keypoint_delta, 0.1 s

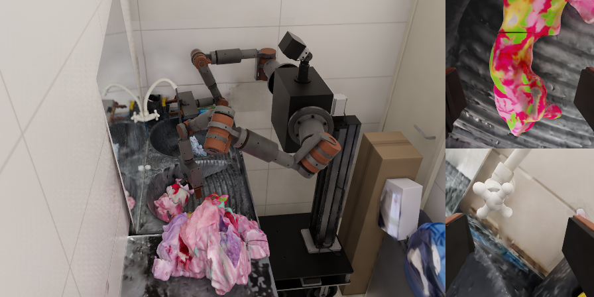R -288 1014 1870, -91 -4 -40, -31 -57 76, 61. L -116 1073 1253, 14 98 -10, -42 16 90, 72. Camera 1103, 0 56 83, 100 0 0

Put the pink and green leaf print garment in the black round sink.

R500500500502502497499497503 L498519489509499505508499504
